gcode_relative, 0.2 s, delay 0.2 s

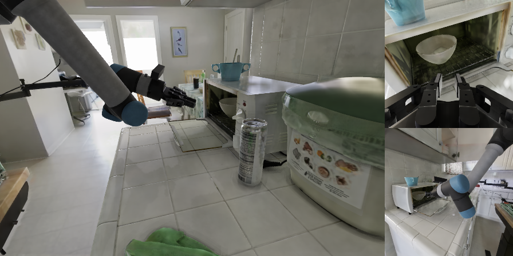R 697 152 136, 82 -42 -39, -52 -84 -18, 22. Camera 411 -460 305, 40 84 -37, 90 -44 -4

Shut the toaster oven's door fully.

G91 G1 X-9.2 Y5.5 Z-4.8 A-0.6 B1.5 C1.6 S11.3
